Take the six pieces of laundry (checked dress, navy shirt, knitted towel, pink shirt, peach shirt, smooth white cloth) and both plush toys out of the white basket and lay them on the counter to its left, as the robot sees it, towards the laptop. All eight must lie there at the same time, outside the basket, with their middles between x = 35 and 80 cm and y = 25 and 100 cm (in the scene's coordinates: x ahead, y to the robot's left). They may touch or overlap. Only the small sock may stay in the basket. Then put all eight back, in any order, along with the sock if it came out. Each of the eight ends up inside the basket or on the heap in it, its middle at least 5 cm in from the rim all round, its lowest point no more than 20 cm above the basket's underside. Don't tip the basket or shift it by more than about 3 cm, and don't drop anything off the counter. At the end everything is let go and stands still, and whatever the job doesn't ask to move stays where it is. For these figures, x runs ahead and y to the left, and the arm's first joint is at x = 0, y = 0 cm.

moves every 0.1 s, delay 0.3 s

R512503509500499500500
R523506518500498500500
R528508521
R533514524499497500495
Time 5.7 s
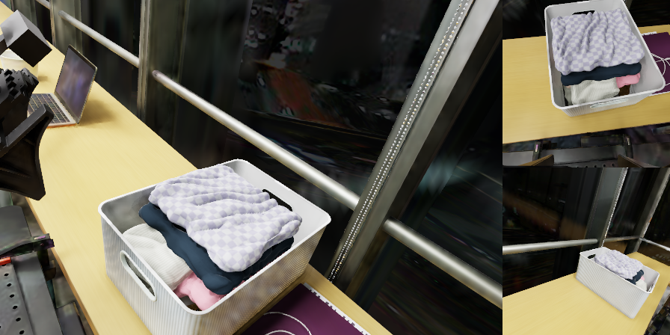C529 R445568337557570543560500420074

R534517525499496501495
R538515528500495501500
R530513523500496501500
R530513522500496500500
R531514522500496501500
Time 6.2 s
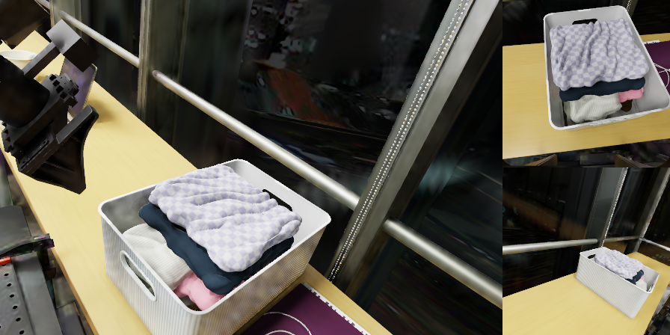C529 R457570346556570544562500421069

R537516527500496501500
R530517521500496502500
R529519520499496502496
R530519520499496502500
R536520525499496502500
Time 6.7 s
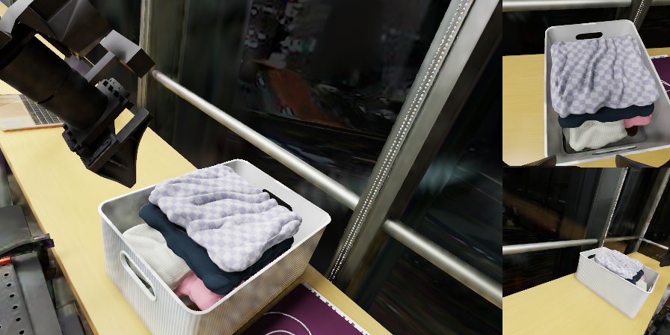C529 R469572356556568547564500424069

R528522519499496503500
R527524518499496503500
R529524519498496503500
R535524523499496503500
R526526517498496504500
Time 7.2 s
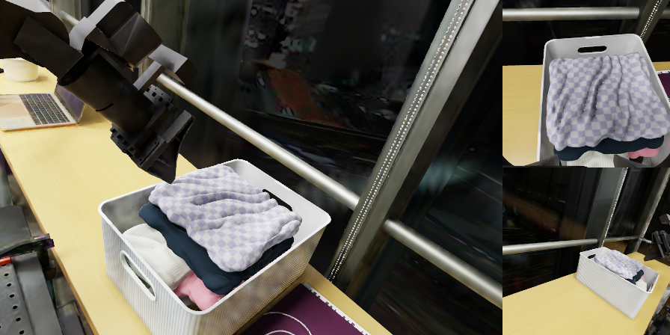C529 R480574364555567550567500426064

R523532514496496506496
R524535515495496507500
R529537518495496507500
R517540509494496509500
R508555503492497512500
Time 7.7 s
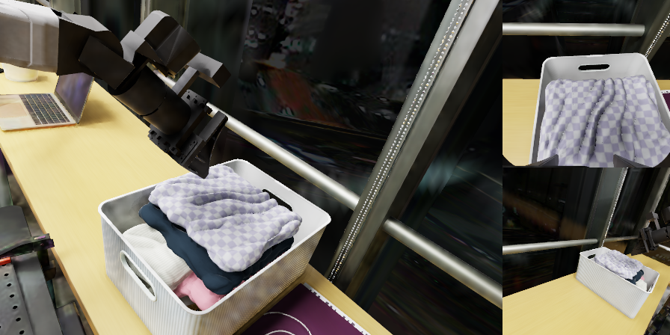C529 R494574375557562554570498428058

R504565501491497514500
R503561500492498512500
R500565498491498513500
R496565496491498513500
R498561497492499511500
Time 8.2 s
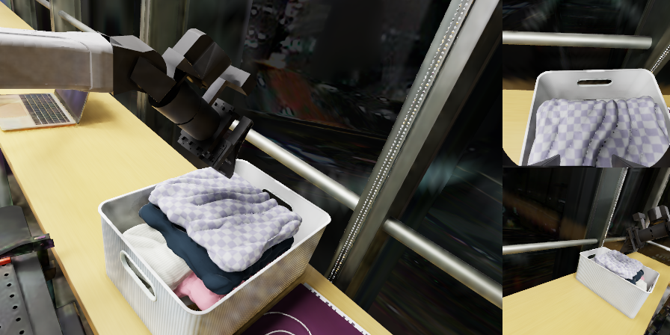C529 R503581382555563555571498430059

R497560497492499511500
R496549496493499509460
R495539495494499508460
R494531494495499507460
R494529495495499507468
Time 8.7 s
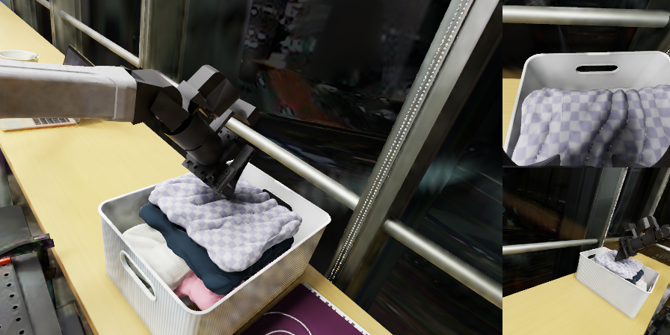C529 R505593383551568552572499430046

R494529495495499507469
R494529495495499507469
R493527495496499507490
R491515492496499506490
R489505490497499505490
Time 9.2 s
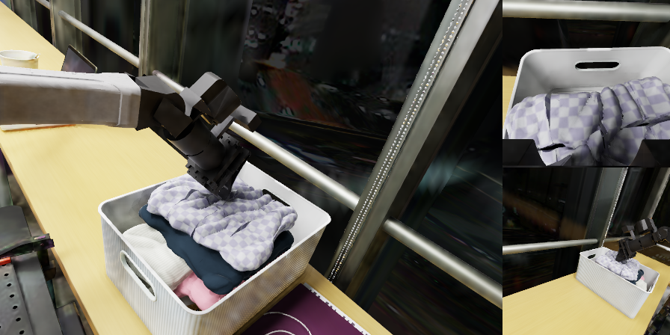C529 R505595383551569551572499431031

R486490487498499505490
R483477484499500504490
R481470483499500503490
R481462482
R485464485
R488467489
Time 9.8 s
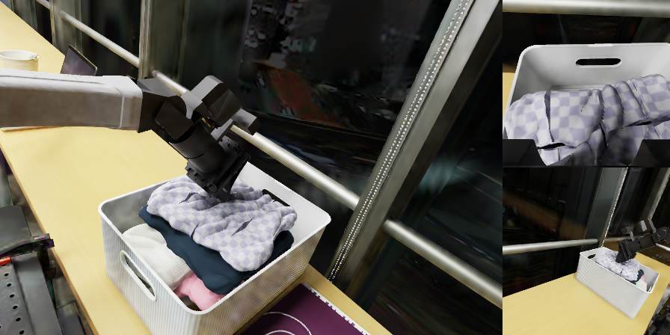C529 R503595382549571551572500431031

R492468493
R494466495503500497490
R494466495503500497490
R494466495503500497490
R495468496503500497490
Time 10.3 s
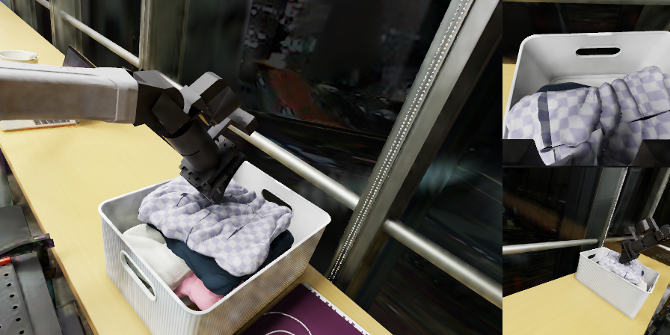C529 R501595379546574549572500431031

R498474498503500497490
R501484500503500497490
R502494501
R502501502
R504501503
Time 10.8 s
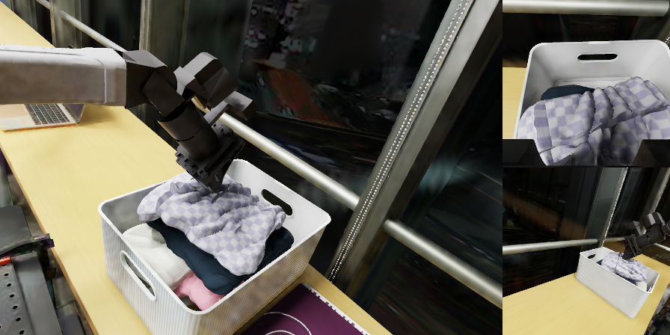C529 R499586378548572550572500431031

R505498503
R505497504
R505497504
R505497503
R504498502
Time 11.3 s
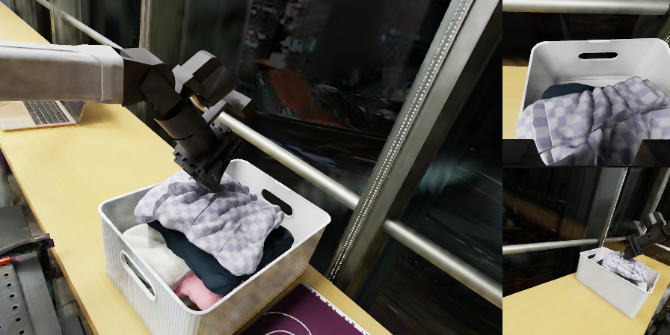C529 R498587377547573550572501431031

R503499502
R502499501
hold
hold
hold
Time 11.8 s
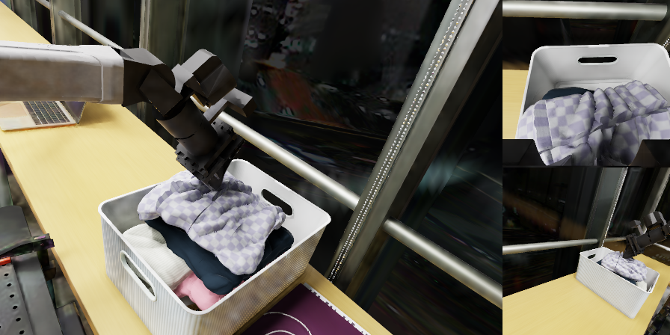C529 R499586378548571551572501431031

hold
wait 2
R496486499502501498490
R492471498504502496490
R484449497507502493490
R479428498510503490490
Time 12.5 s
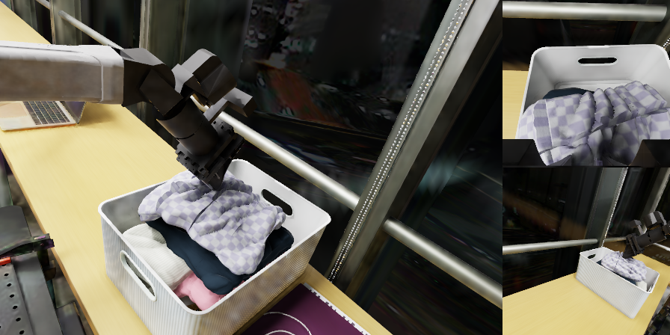C529 R500586378548571551572500431031

R470418507512502488490
R465419514512501488490
R459442523509499492490
R458467528506497496490
R461487526503497499490
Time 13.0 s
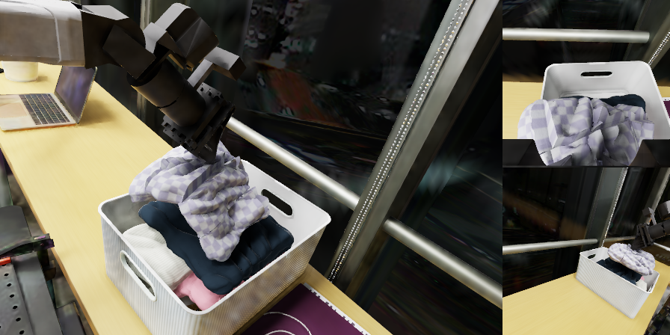C529 R492564376555560558572500431031

R476501515
R477502515500500501490
R473498518500499500490
R467495522501497499490
R471491519502498498490
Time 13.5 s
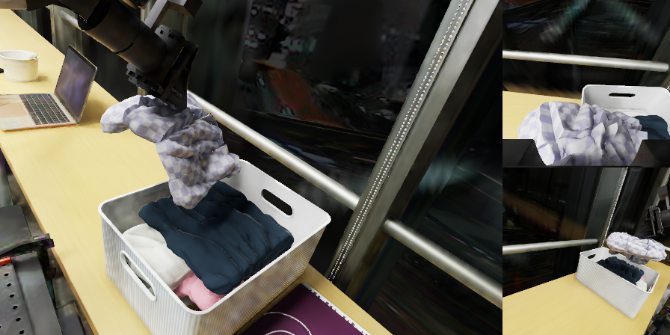C529 R477555388552554566578501438031

R469490521502497498490
R470490521502497498490
R467493523502497499490
R475495517
R472495519501498499490
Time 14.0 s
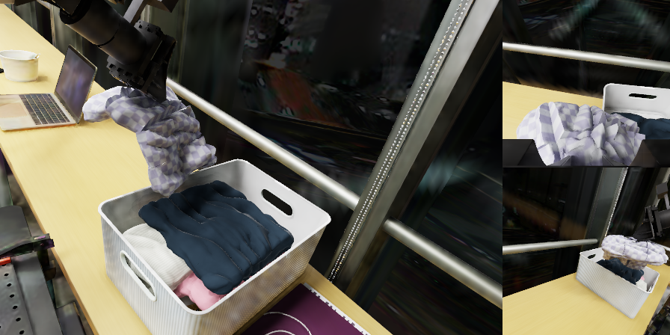C529 R466555396546554570583500444031

R471495520501497499490
R467495524501496499490
R474494519
R472497521502498499490
R473499523501498499490
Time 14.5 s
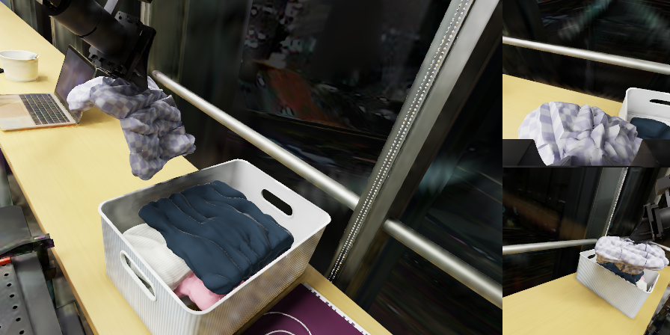C529 R454555405541554574587500452031

R470502526501497499490
R478503521
R476509524500498500490
R477515526499498501490
R474522530498497501490
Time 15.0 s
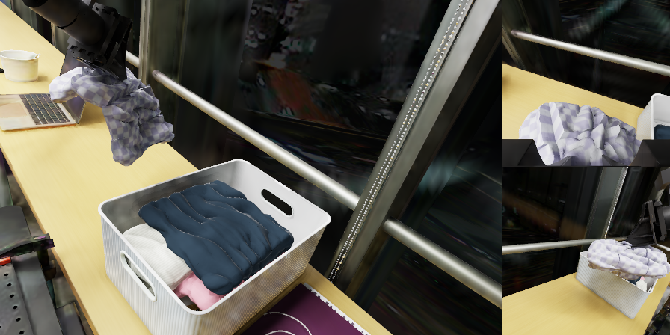C529 R441554413534554577592500460031

R481523526
R480530526497498501490
R480533525496498501490
R478537527496498501490
R483537522495499502490
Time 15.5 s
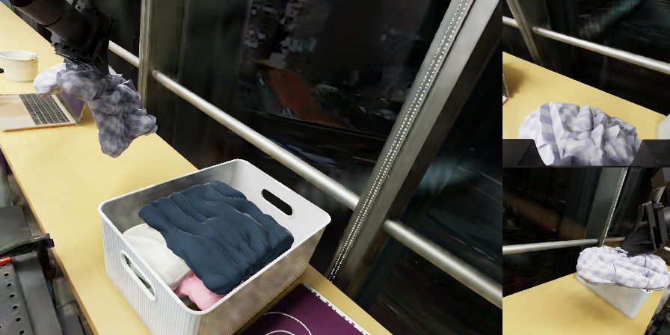C529 R430558420527555579594500467031

R482544521494499502490
R482548520493499502490
R480552522493499502490
R484549517493500502490
R481554517492499502490
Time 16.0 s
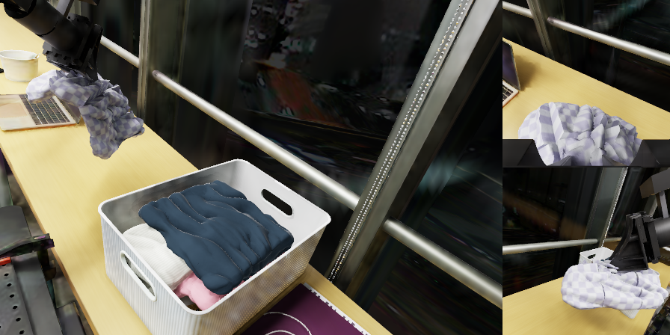C529 R422564427522556580596500473031

R481556516491499502490
R479559518491498502490
R482553515492499502490
R481552515492499502490
R480550516493499501490
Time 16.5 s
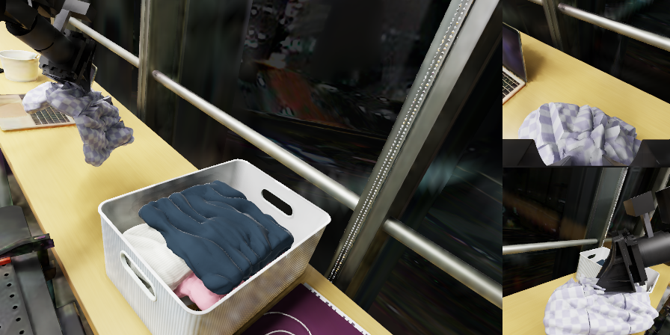C529 R415576433517561578598500478031

R478552519493498501490
R481544517494499501490
R480542517494499501490
R480539518495499500490
R478540520495498500490
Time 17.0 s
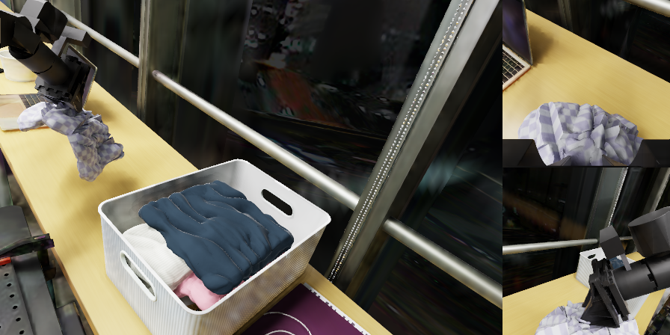C529 R407592437511567573599501484031

R481538514495499500490
R479545511493498500490
R479549510492498500490
R478552512492498500490
R482546506492499500490
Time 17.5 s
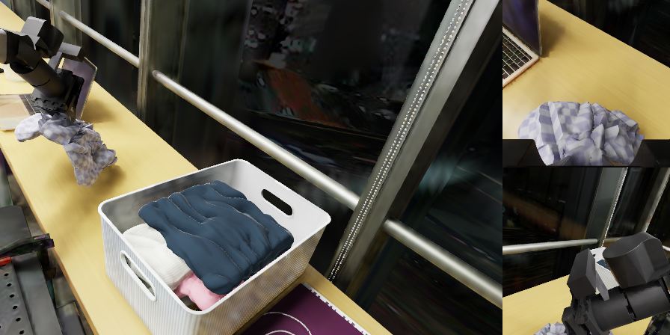C529 R399602443507569572599501489031

R481551501491499500490
R482552498490499500490
R483553499491499500490
R487549498491500500490
R487546496492500500490
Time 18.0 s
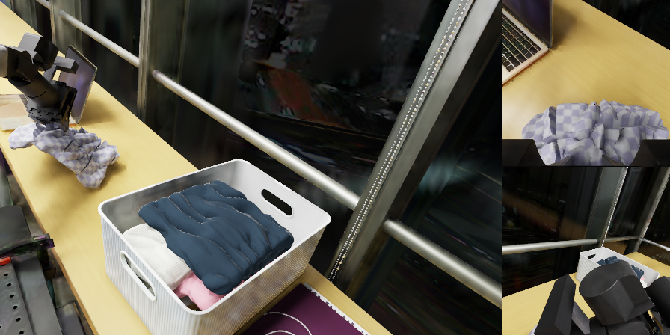C529 R392611448504571570600501494031

R488540497493500500490
R489536497494500500490
R489535498494500499490
R490534498495500499490
R489533498495500499490
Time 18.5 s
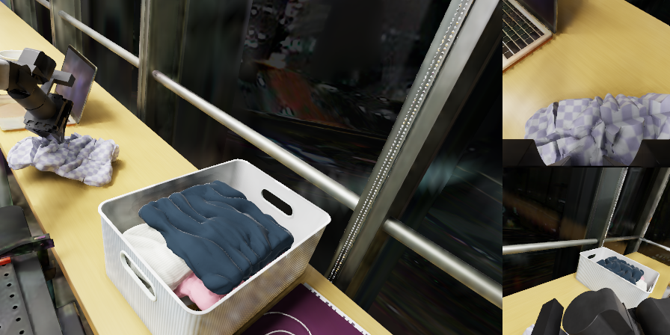C529 R389620448502574568600501496031

R490533498495500499490
R490534498495500499490
R490534498495500499490
R491531497495501499490
R492528497495501499490
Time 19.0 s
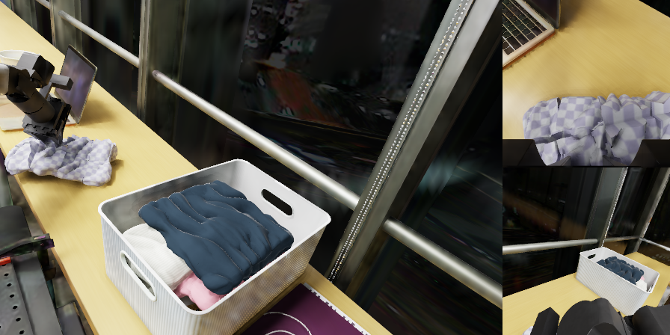C529 R387623449501574567600501497031

R493526497495501499490
R493526496495501500490
R493528495494501500490
R494529494494501500490
R494527493494501500490
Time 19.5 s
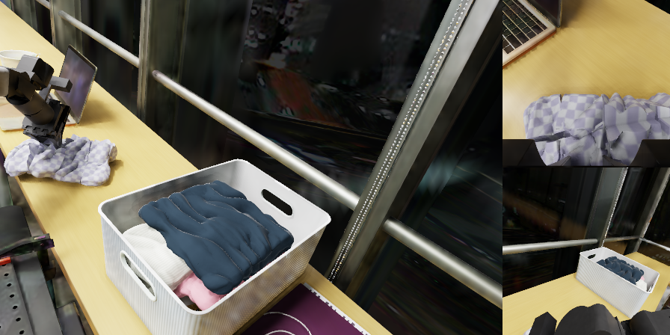C529 R386624450501574567600501497031

R496521491494501500490
R498513493496501500490
R500506494497501500490
R502501495
R502501495
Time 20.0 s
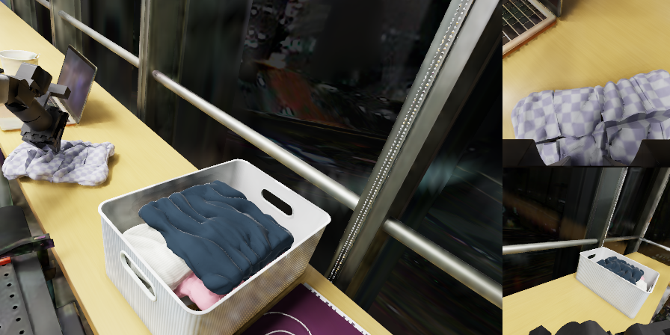C529 R385631449502576565600500497031

R501500495
R501501495
R501501495
R501501496
R501499497
R501499497
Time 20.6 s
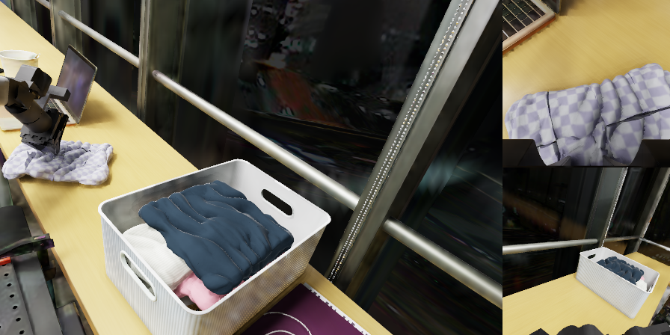C529 R385631449502576565600500496031

R501499497
R501499498
R501498498
R501497499
R500497499
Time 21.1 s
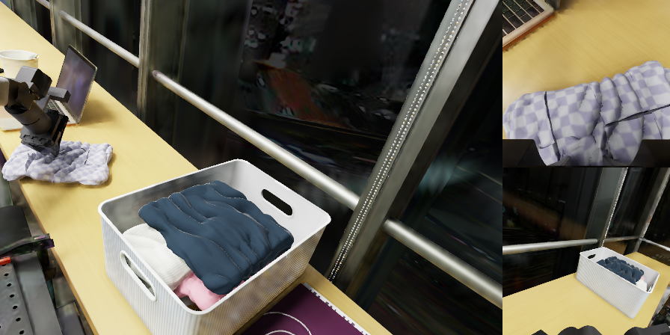C529 R385632449502577564600500496031

R500497499
R500497499
R500497500
R500497500
R500497500500499500524
R500497500500499500524
R499497500500499500523
R499494505
R500491509505499500500
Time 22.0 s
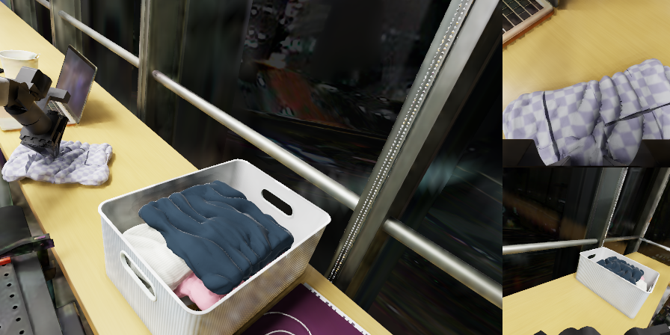C529 R385633447502579562600500496051

R500491510505499500500
R499491510505499500500
R499482502505499500500
R499473493505500500500
R499461484505500500500
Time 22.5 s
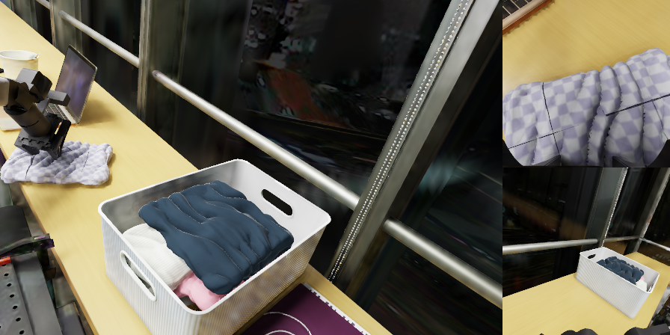C529 R385633445502580560600500496055

R499450483507500500500
R504442486508501500500
R508441487507502500500
R516439487504503500500
R526441481500505500500
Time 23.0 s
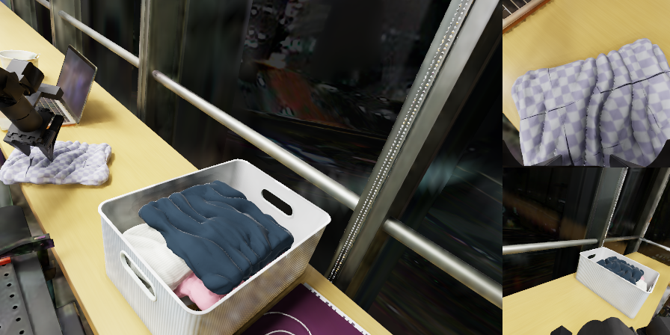C529 R384622435502581559600500496055

R535445473495507501500
R540444469493508501500
R544447463494510501500
R545451456494511501500
R542466455494512501500
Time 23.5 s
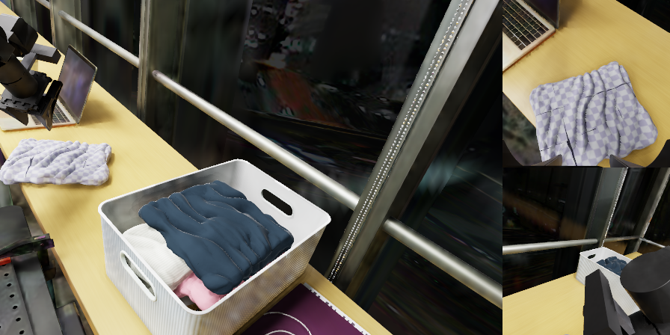C529 R392597431506578563600500490055

R540479459494511501500
R537492463494511502500
R526505470493509502500
R526510469493509502505
R528509468494510502505
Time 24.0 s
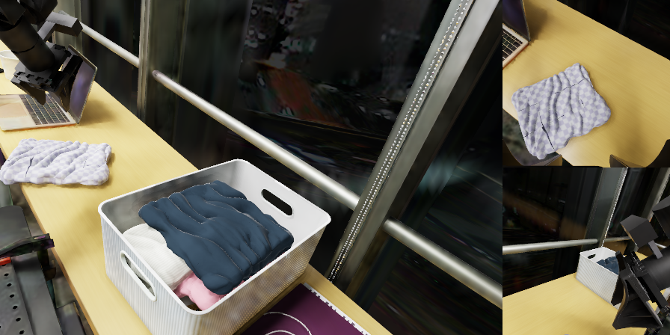C529 R409580419514578562597500477055

R534504465495512502500
R531499473497511501500
R532496473498511501500
R531499471498511501500
R533501467497512502500
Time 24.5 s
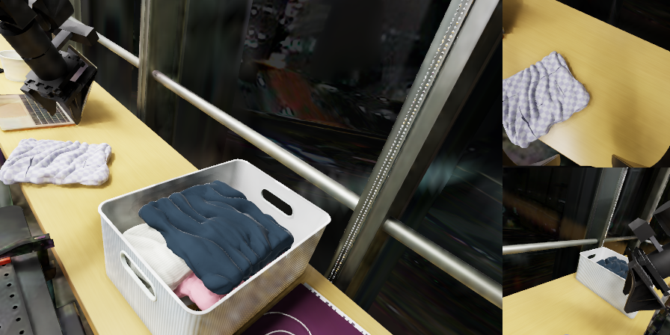C529 R420581408519581556594500467060

R528503473497510502500
R530501474497511502500
R529502472497511502500
R532502467497512502500
R526502471497510502500
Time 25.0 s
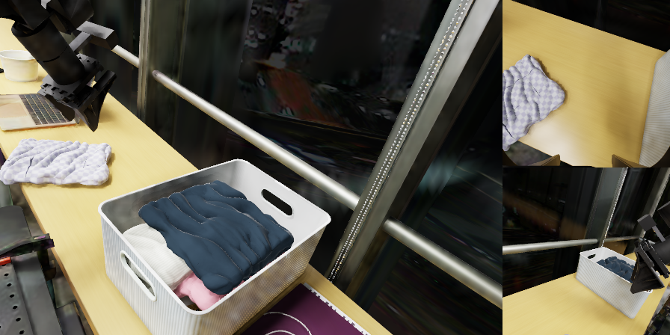C529 R432578400526580554590500457060

R527501470497511503507
R528501470497511503507
R531502467496511503500
R526501472497510503500
R526498472498510502500
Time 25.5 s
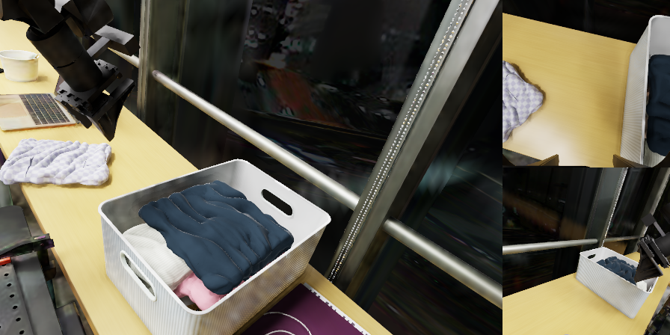C529 R444577391531581550585500447068

R527496473498510502500
R532494470499511502500
R528493475499509501500
R529494476499509501500
R529496476499509502500
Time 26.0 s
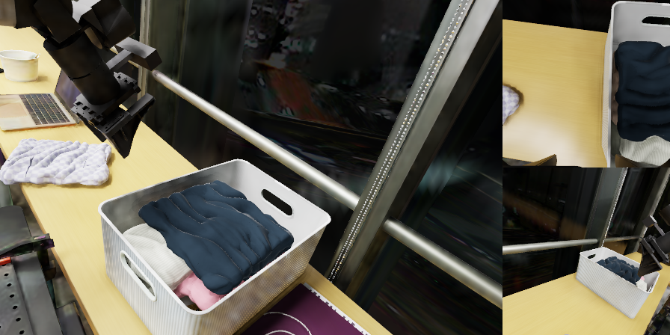C529 R455577380536583543577500436068

R533498473498510502500
R529503477498508503500
R528510478497508504505
R525517480496507506505
R525520482495507507500
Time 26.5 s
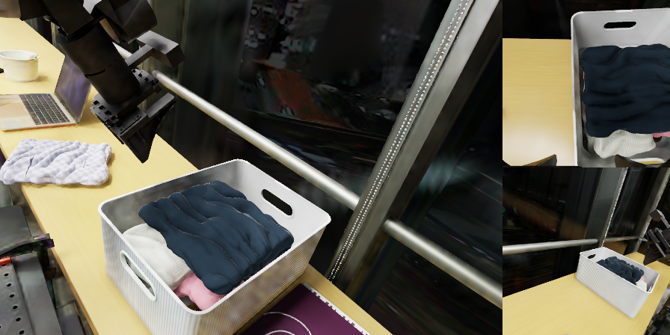C529 R468570370544580541568500427068

R524520482495506507500
R519519485495505506500
R514519487496504506500
R511519490496503506500
R511519491496503505500
